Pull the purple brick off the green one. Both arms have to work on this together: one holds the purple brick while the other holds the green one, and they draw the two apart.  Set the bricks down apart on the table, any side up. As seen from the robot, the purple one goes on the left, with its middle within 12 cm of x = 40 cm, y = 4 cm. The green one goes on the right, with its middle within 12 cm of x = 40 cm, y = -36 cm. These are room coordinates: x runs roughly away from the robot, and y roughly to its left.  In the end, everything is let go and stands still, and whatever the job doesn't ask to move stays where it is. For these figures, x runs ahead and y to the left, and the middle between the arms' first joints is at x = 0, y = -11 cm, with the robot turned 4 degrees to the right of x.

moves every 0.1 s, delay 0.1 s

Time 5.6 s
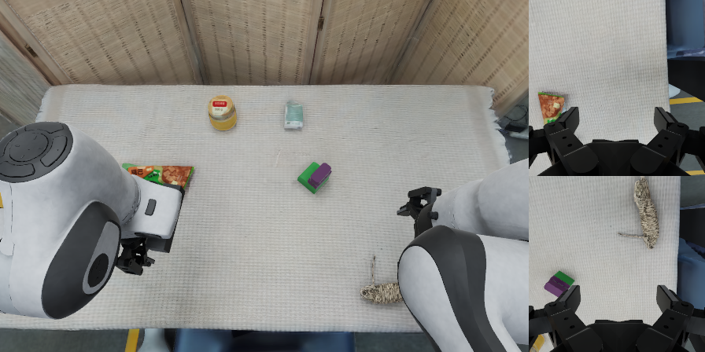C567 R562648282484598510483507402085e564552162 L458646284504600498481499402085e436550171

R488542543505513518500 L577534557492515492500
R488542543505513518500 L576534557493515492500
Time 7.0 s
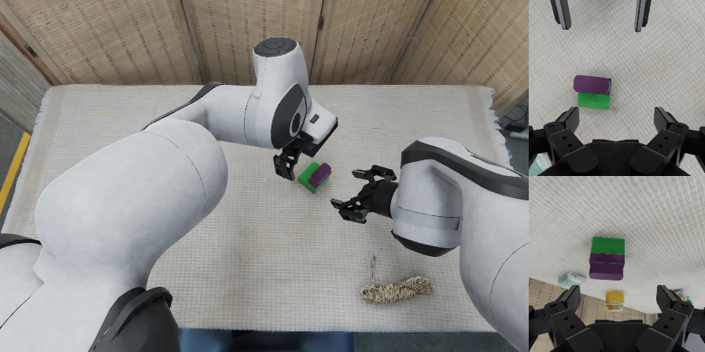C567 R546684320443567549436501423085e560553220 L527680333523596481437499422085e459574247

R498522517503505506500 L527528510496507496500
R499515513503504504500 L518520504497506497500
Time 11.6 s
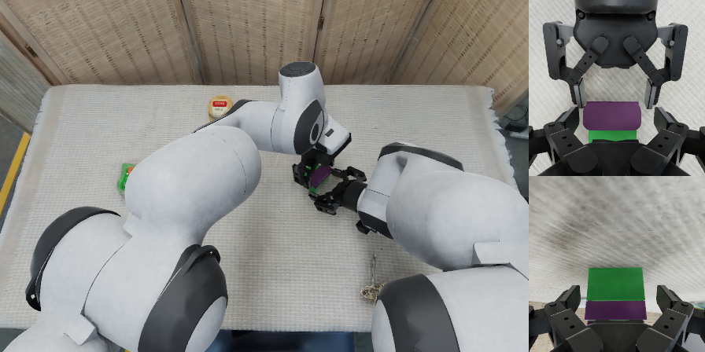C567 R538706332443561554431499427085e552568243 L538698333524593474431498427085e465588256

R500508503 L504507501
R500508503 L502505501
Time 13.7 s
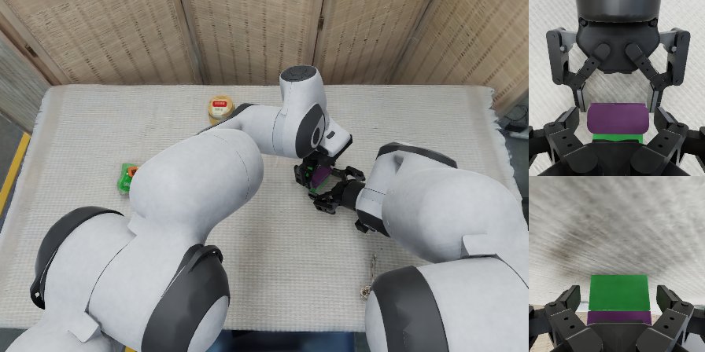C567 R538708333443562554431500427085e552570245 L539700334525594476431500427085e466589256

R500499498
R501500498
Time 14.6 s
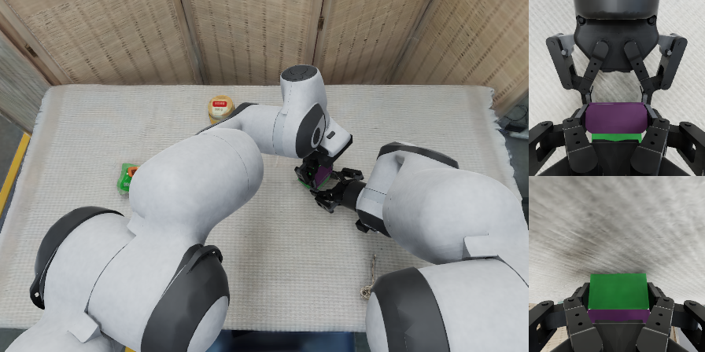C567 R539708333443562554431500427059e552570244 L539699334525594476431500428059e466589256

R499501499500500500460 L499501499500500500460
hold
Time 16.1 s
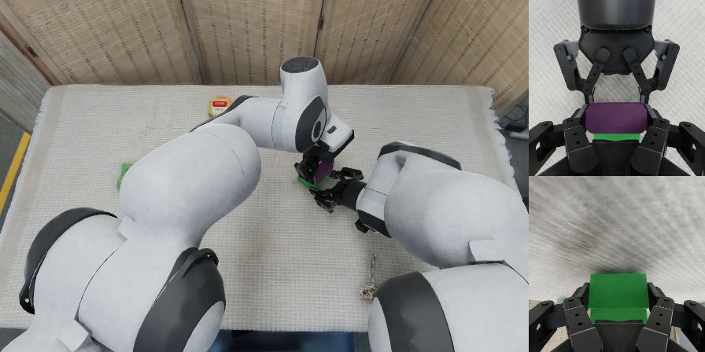C567 R538707332443561554431500428059e552569244 L539692334525594476430500429059e465585255

R501504503 L500487497
R501500506 L500491496
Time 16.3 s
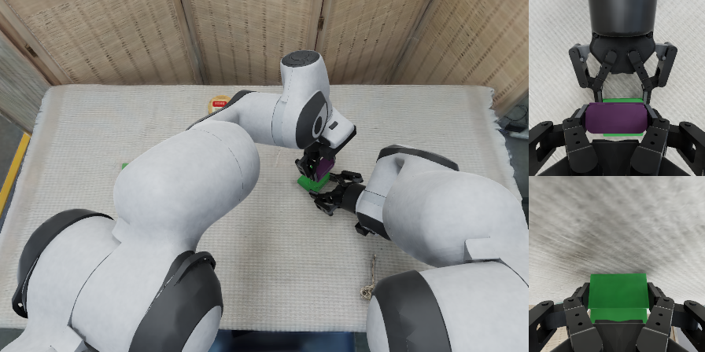C567 R538708331443562554431499427059e551569244 L539689334525594477430501429059e465584254

R501500506 L500491496
R501500506 L500493496
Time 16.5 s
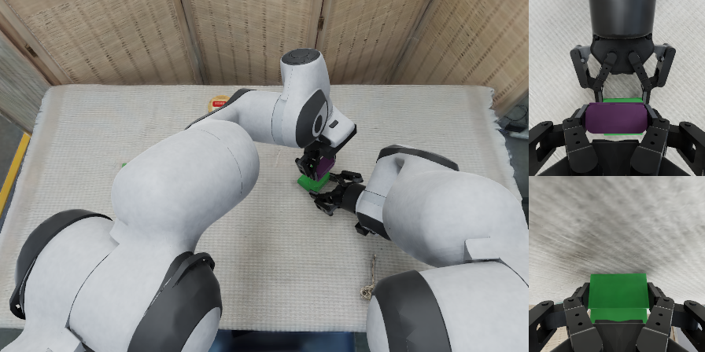C567 R538708331443562554431500427059e551569244 L538689334525594477430501429059e464584254

R501500506 L500494496
R501500505 L501495496
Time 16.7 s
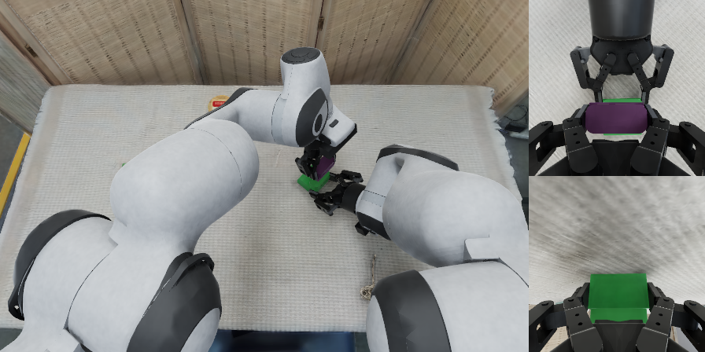C567 R538708332443562554431500427059e551570244 L538688334525594477430501429059e464584254

R501500504 L501497496
R501500502 L501497496
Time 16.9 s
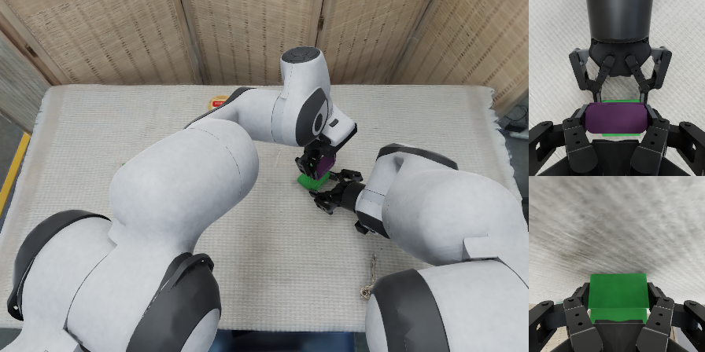C567 R538708333443562554431500427059e551570244 L538688334525594477430501429059e464584253

L501497496
L501497497
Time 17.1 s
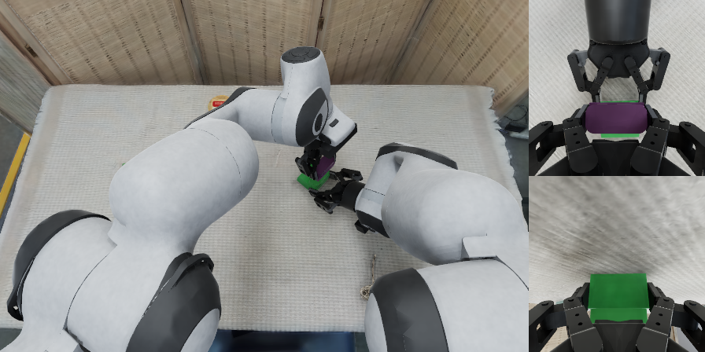C567 R538708333443562554431500427059e551570244 L538688334525594476430500429059e464584253

L501497498
L500498498
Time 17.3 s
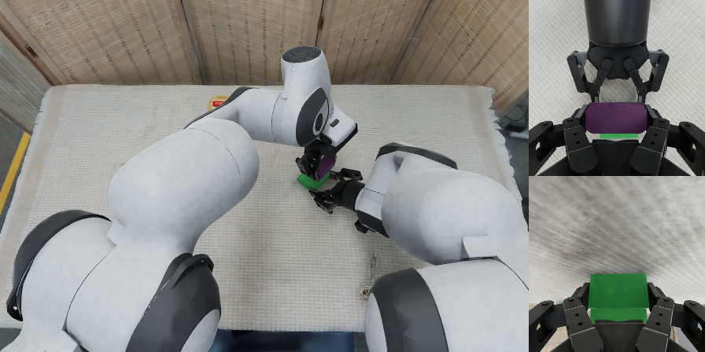C567 R538708333443562554431500427059e551570244 L539687334525594476430500428059e464583253

hold
hold
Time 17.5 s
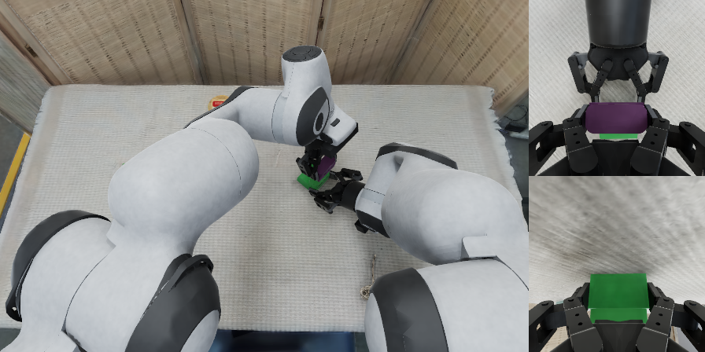C567 R538708333443562554431500427059e551570244 L539687334525594476431500428059e464583253

hold
hold
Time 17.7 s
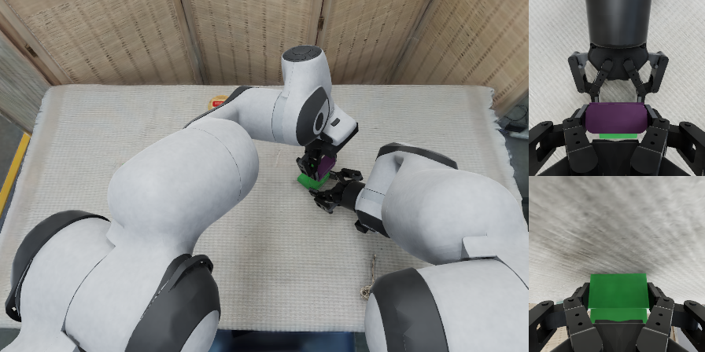C567 R538708333443562554431500427059e551570244 L538687333524594476431499428059e464583253

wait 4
R501497497499498500490 L493499497
R503494495499495500490 L485499493
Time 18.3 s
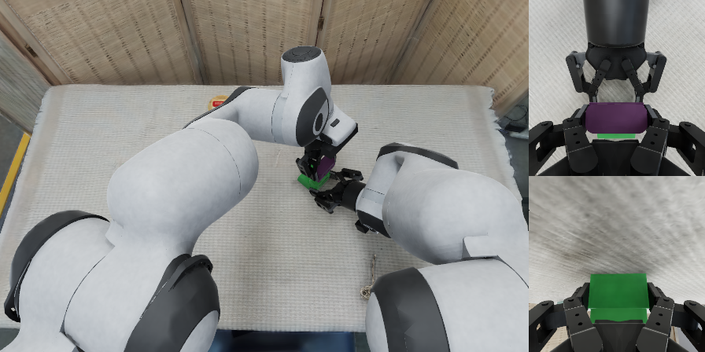C567 R538708333443561554431500427059e552570244 L538687333524594476431499428059e464583253

R505490491499490500490 L472499486
R508487486499487500490 L463499482
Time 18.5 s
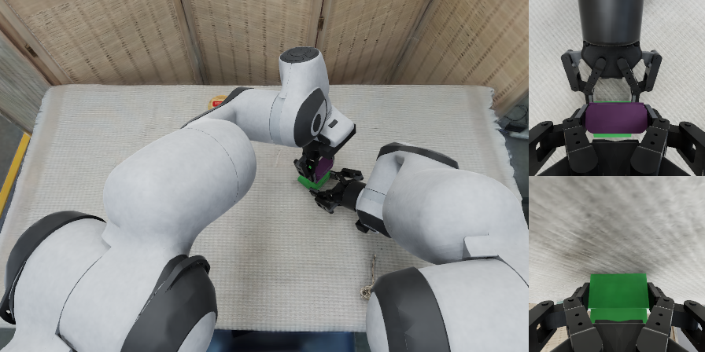C567 R539708333442562553433501426059e552570245 L535687331524594475431498427059e463581252

R510483483500485501490 L458498479
R507483486500489501490 L468498483
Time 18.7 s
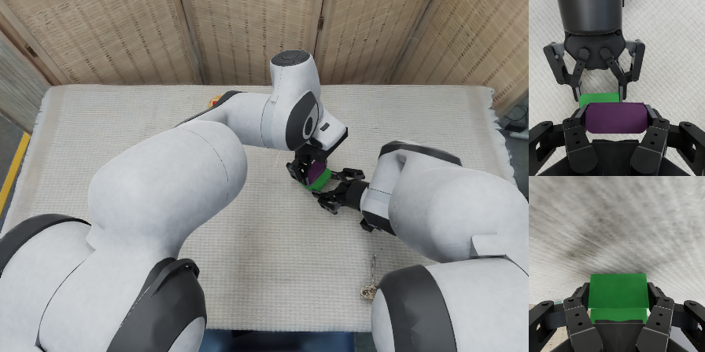C567 R541708331439563548438501421059e554570245 L529687329523594474432497427059e460577250

R506481484500488502490 L468498482502502498490
R504480481499487502490 L468500481502502498490
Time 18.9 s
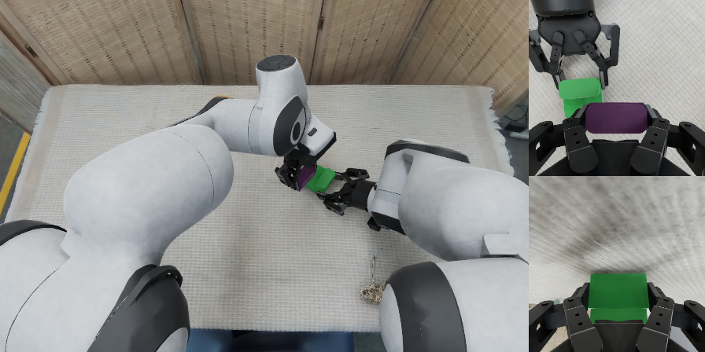C567 R543707330437563546442501419059e555569245 L524687326523594474432496427059e457573247

R504479478499485502490 L465501479502502497490
R503480481499488502490 L472501484502502497490
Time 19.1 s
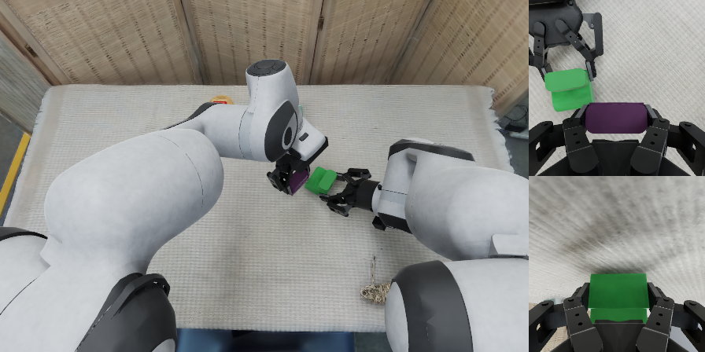C567 R544706329434563541448501415059e556569244 L519687322522594474432496427059e455570245

R504481480500488502490 L469502484502501497490
R505482477499486502490 L468502484503501497490
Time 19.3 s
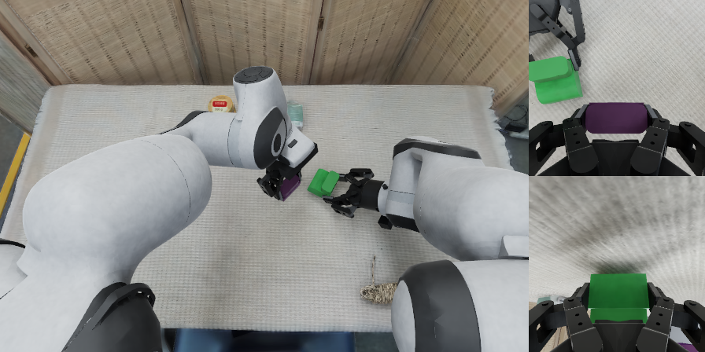C567 R545705327432563538452501412059e557569244 L514687319523594474432496427059e453568243

R506482475499484502490 L464503482503501497490
R505483479499488502490 L472502486503502497490
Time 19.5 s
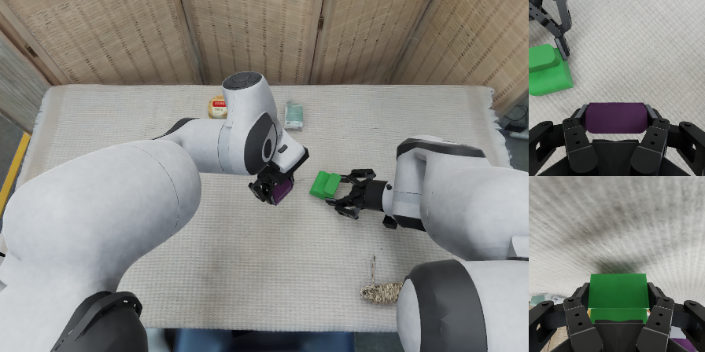C567 R547704324430563533458501409059e559568244 L508688316523594474432496427059e452565240

R506484480500488502490 L470503486502502497490
R506485478500486502490 L469504486503502497490
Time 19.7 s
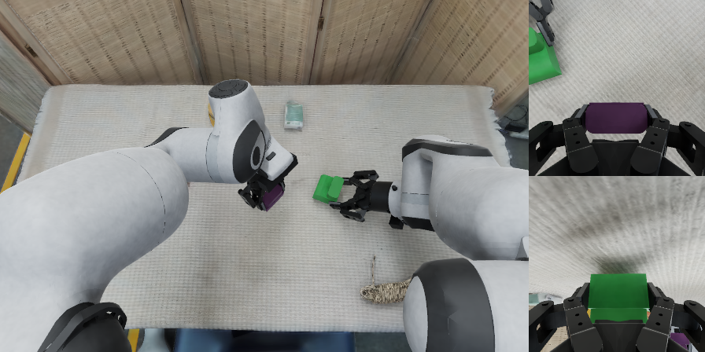C567 R548704323428563530462500408059e560568243 L503689313523594474432496427059e450563238

R507486476500484502490 L465506484503501497490
R506487481500487502490 L472504488503501497490
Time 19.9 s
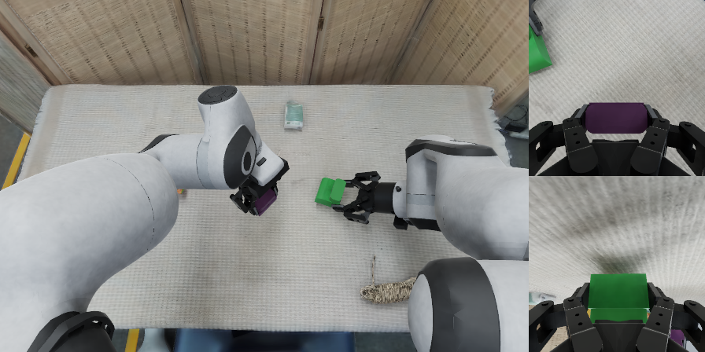C567 R550703320426563525468500405059e561568243 L498690310523594474432496427059e448562236

R507489481500486501490 L470506488503501498490
R507492480500485501490 L469507488503502498490
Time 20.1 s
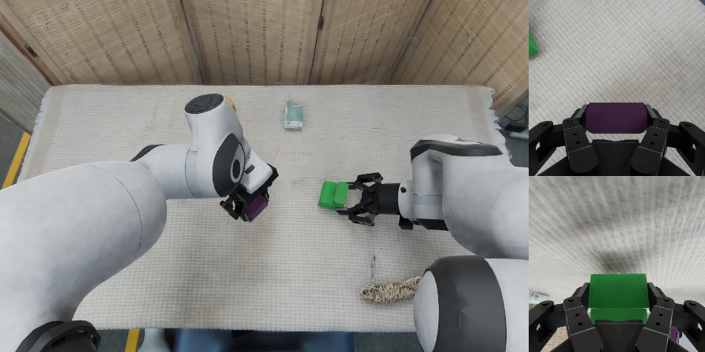C567 R551702318425562521472500404059e562568243 L493691307523594473432496427059e447560234

R508494478500483501490 L465509487503502498490
R507495482500486501490 L473507491503502497490
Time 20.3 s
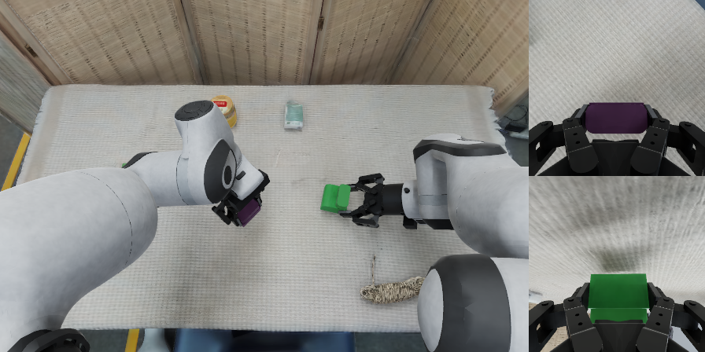C567 R552702316424562516479500402059e563568243 L488693304523594473431496427059e446559232

R508499482500486501490 L472510491503501497490
R509503481500484501490 L471513491504501497490
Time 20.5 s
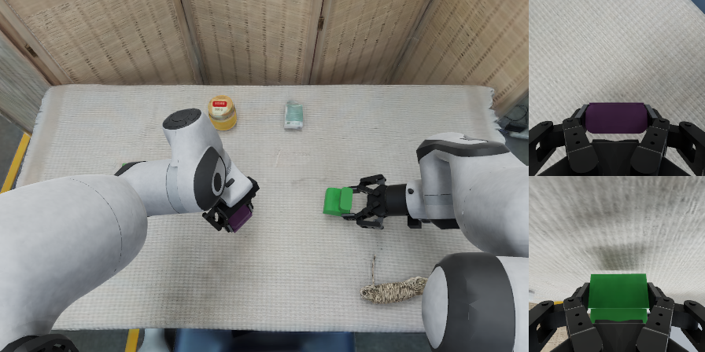C567 R554702314423562513484501401059e564568244 L484695301523593473432496427059e444558231

R509506480499483501490 L469516490504501498490
R509506483499485501490 L474514493503501498490
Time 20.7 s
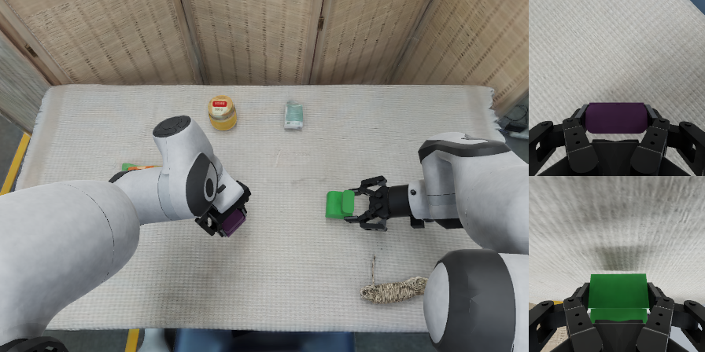C567 R555702312422562508490501400059e564569245 L479697299523594473432496427059e443558230

R507507486499487501490 L479515495503502498490
R506507488499488500490 L485514499503502498490
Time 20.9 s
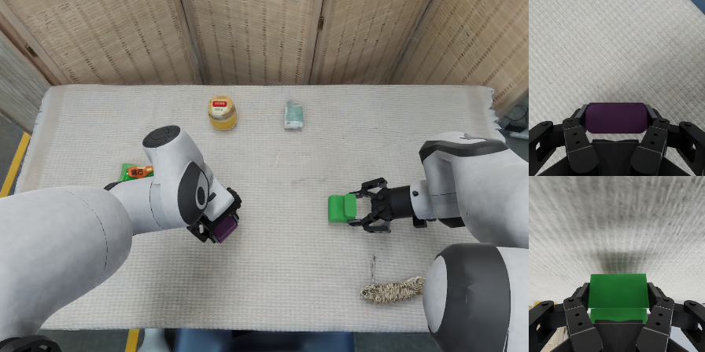C567 R556704311422562505495501400059e565571246 L475700296523593473432496427059e443557230

R504506488499488500490 L489514502504502498490
R503504489499489500490 L491514503504501498490
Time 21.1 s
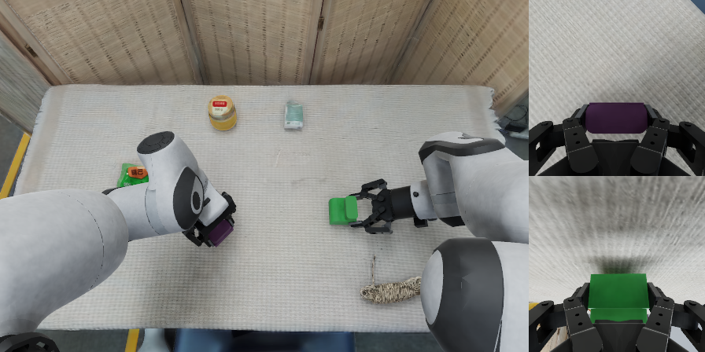C567 R557706310422562502499501400059e565572247 L473702294523594473432496427059e442557230

R503502490498490501490 L493513505503501498490
R503501491498491501490 L494512506503502497490
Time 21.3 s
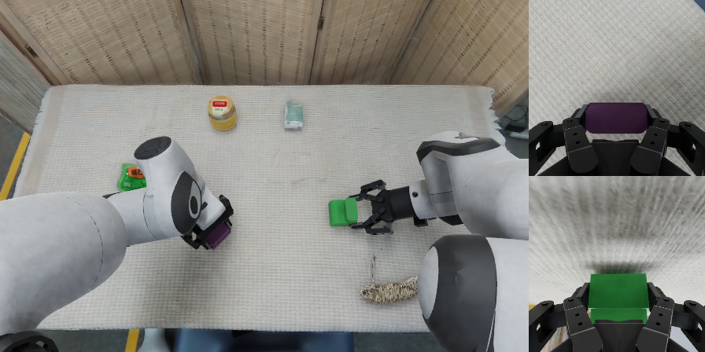C567 R557707309422562499502501400059e565573248 L471703293523594474432496427059e442557230

R503499491498493501490 L497510508503502497490
R503499492499493501490 L498511510503502498490
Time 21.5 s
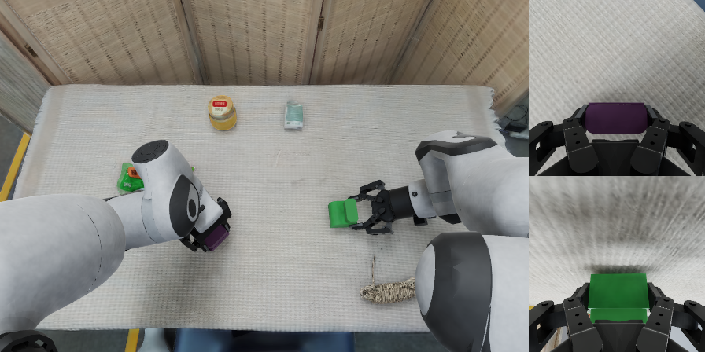C567 R557707309422562498504501400059e565574249 L470704292523594474432497427059e442557230

R502499491499493501490 L499513510502501498490
R502499491499493501490 L500515510502501498490
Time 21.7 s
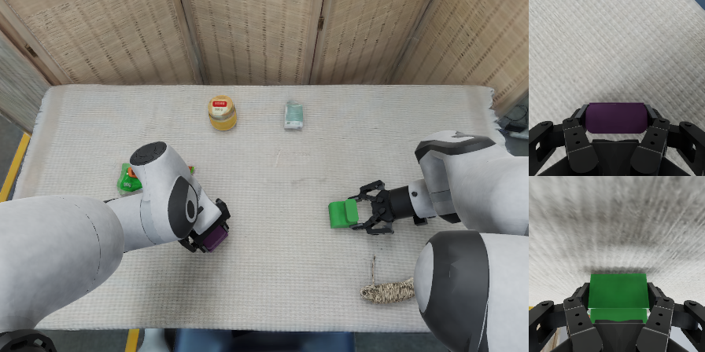C567 R557708309422562497505501400059e565574250 L470705292523594474432497427059e441558231

R502500491499492501490 L499516511502502498490
R502499492498493501490 L500515511502502498490
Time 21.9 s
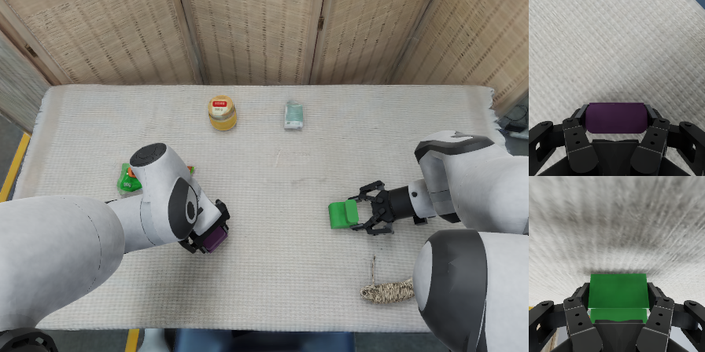C567 R557708309422562496506501400059e565575250 L469706292523594474432497427059e441558231

R502499492498494500490 L500512512502502498490
R502499492498495500490 L501510513503502498490
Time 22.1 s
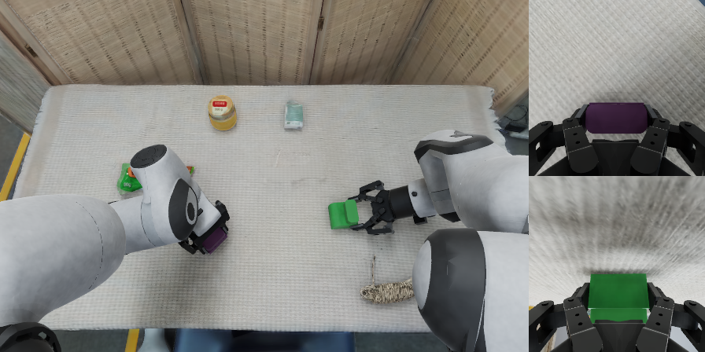C567 R557708309422562495507501400059e565575250 L469707291523594474432496427059e441558232

R502499492498495500490 L501508513503501498490
R502499492498495500490 L502508513503501498490
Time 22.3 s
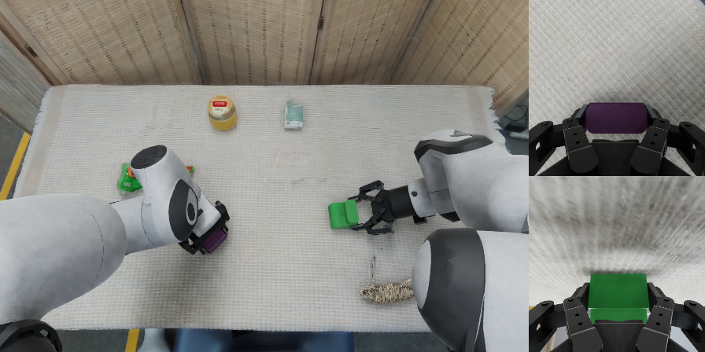C567 R557708309422562495507501400059e565575250 L469707292523594474432497427059e441558232

R502499492498495500490 L502508512502501498490
R502499494499497500490 L502507510
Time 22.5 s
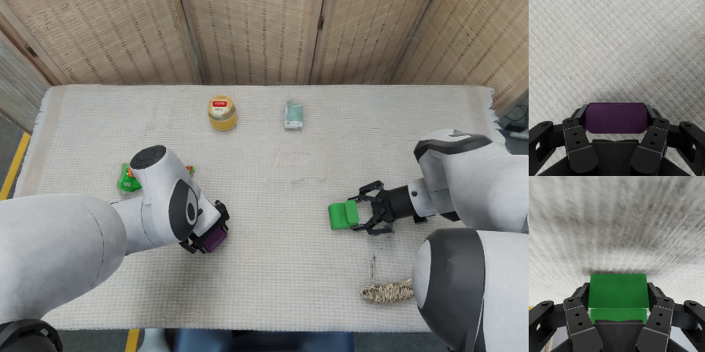C567 R557708308422562493510501400059e565575250 L469707292524594475431498427059e441559232

R502499496 L502506509
R501499497 L503503508
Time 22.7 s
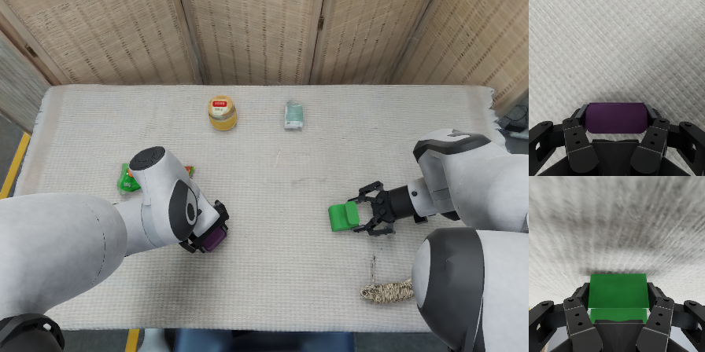C567 R557708308422562492511500401059e565575251 L469708293524594476431499428059e441559233

R501499498 L504501507
L503499504
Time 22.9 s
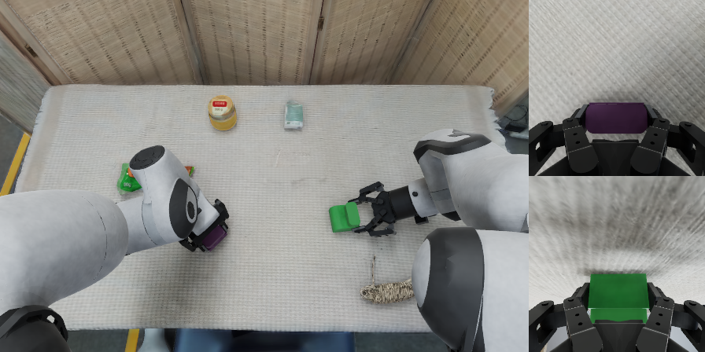C567 R558708307422562491511500401059e566575251 L469709294524594476431499428059e441560235

L502499501
L501498499
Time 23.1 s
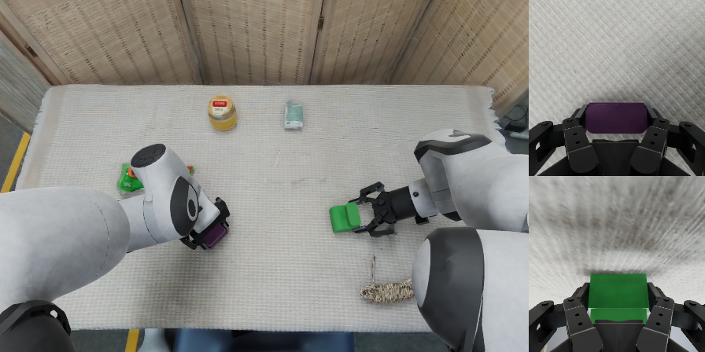C567 R558708307422562491511500401059e566575251 L469709295525594476431500428059e441560235

L500498498
L500498498
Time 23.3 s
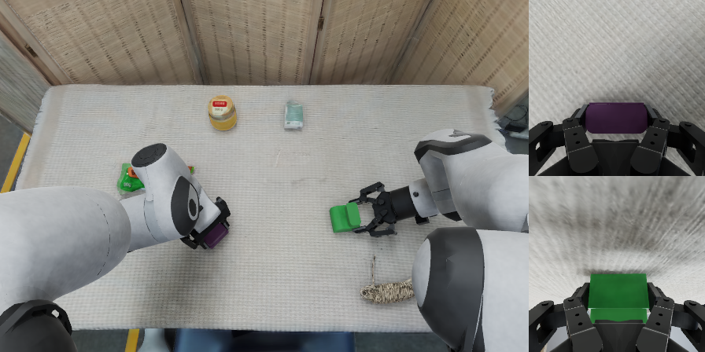C567 R558708307422562491511500401059e566575251 L469709295524594476431500428059e442560235

L500498498
L500498498
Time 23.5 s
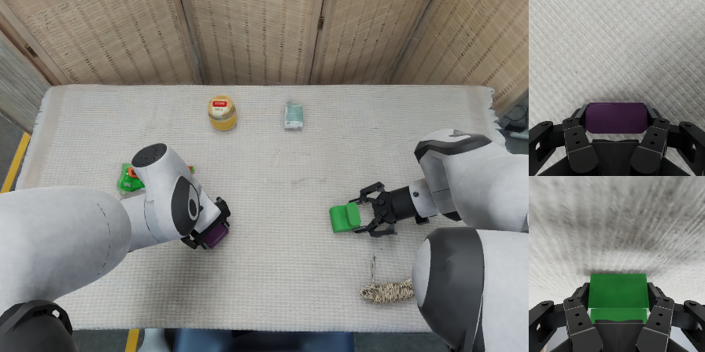C567 R558708307422562491511500401059e565575251 L469709295524594476431499428059e442560235

L500498498
L499498498
L499498498
L500498498
L500498498
L500498498
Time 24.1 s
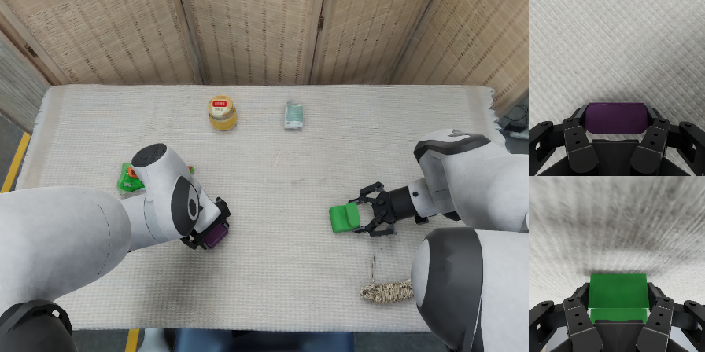C567 R558708307422562491511500401059e565575251 L469709295524594476431499428059e442560235

L500498499
L500498499
R499499500500500500525 L500498499500500500526
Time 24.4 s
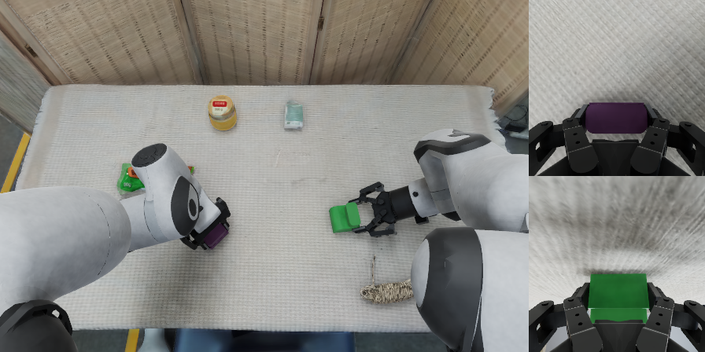C567 R558708307422562491511500401059e565575251 L469709295524594475431499428059e442560235

R499499500500500500525 L500498499500500500526
R499499500500500500525 L500498499500500500526
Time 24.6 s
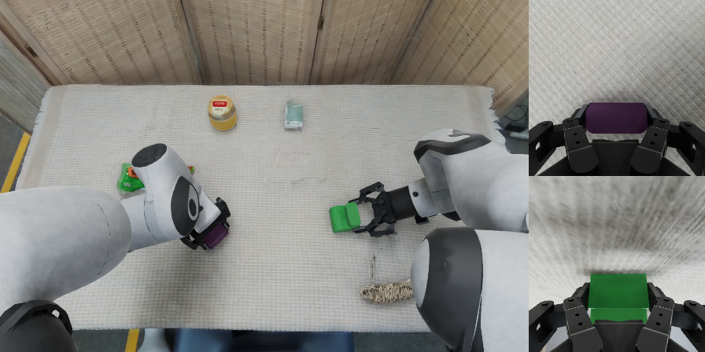C567 R558708307422562491511500401065e565575251 L469709295524594475431499428067e442560235

R500499500500500500520 L500498500501500500518
R500499500500500500508 L500499499501500500506
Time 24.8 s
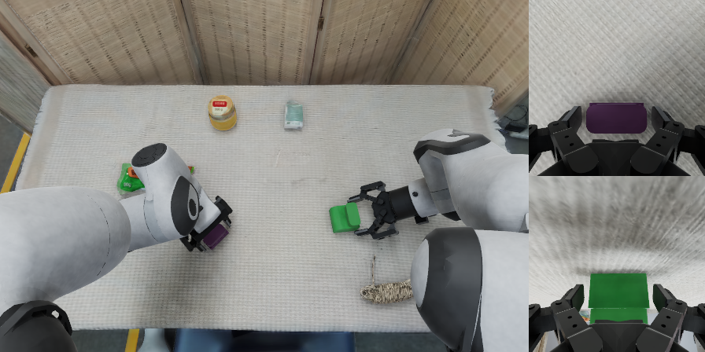C567 R558708307422562491511500401084e565575251 L470709295525594475431499428085e442560235

hold
hold
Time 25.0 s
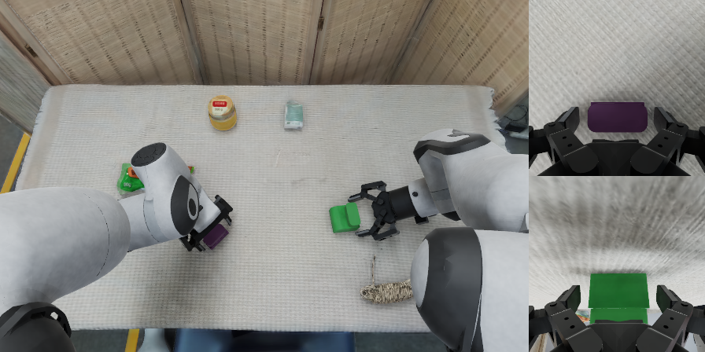C567 R558708307422562491511500401085e565575251 L470708295525594476431500428085e442560235

L499501498
L499501498
hold
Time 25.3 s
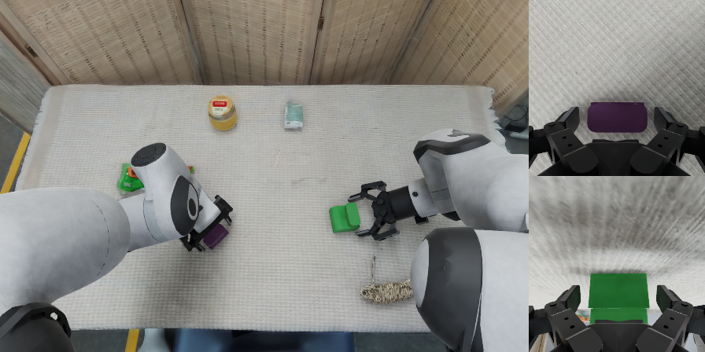C567 R558708307422562491511500401085e565575251 L470709295525594476431499428085e442560235

hold
hold
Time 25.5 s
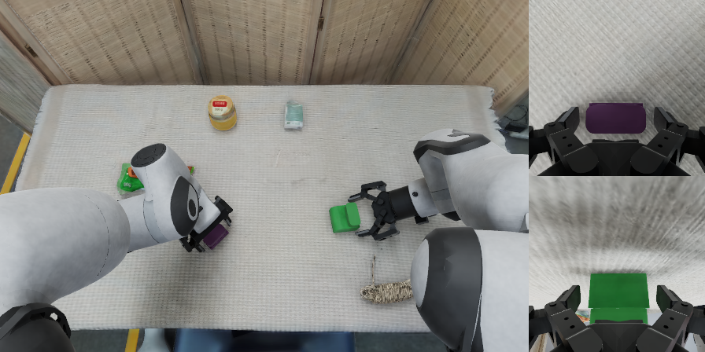C567 R558708307422562491511500401085e565575251 L469709294525594475431499428085e442560234

R507492500 L498491503
R513486501 L496482506
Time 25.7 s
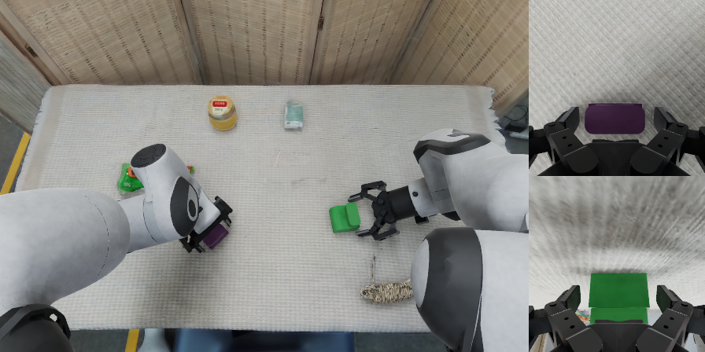C567 R558708307422562491511500401085e565575250 L469708294525594476431499428085e442560234

R522467501 L493460508
R528451501 L491440508
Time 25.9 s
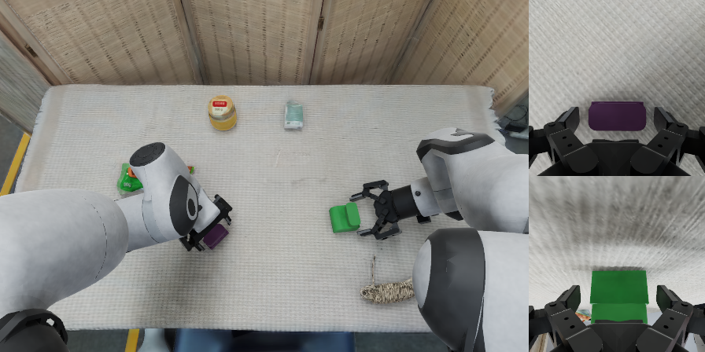C567 R560705307422562491512501401085e566574249 L469705296525594477431500428085e441558232

R523449502 L490439506
R516453502 L490444505
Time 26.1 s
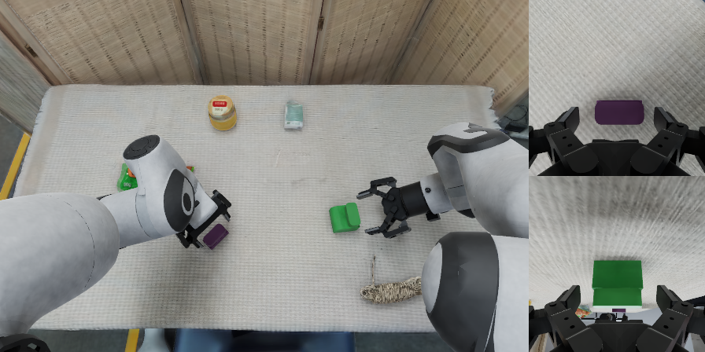C567 R564698308422562491512501401085e567571246 L469696296526594477430502428085e441555226

R507470501 L490465503
R502487498 L491485501498500503500
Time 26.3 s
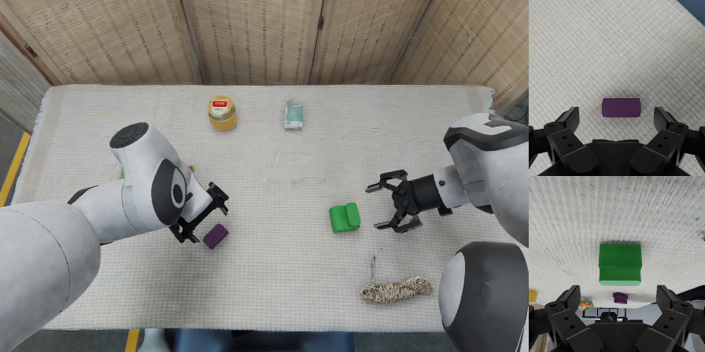C567 R566690309422562493511502401085e568568243 L469688297527594479431504428085e441553220

R499499496 L491499500497500503500
R499505494497500500500 L491506499496500503500
